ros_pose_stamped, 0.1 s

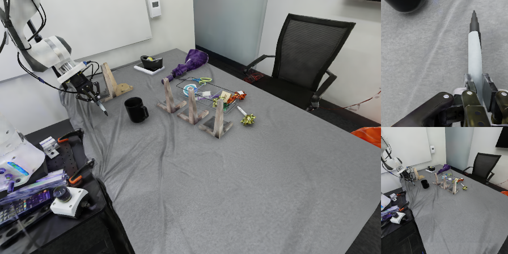R 333 238 63, 25 -59 -77, -95 2 -32, 14. Camera 263 -713 611, 40 62 -68, 81 -59 -6
pose: {position: {x: 0.3333, y: 0.2379, z: 0.0634}, orientation: {x: 0.622, y: -0.706, z: 0.320, w: 0.108}}
gripper: {position: 0.0140}

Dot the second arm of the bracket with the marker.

pose: {position: {x: 0.3457, y: 0.2953, z: 0.0859}, orientation: {x: 0.461, y: -0.834, z: 0.302, w: -0.013}}
gripper: {position: 0.0000}
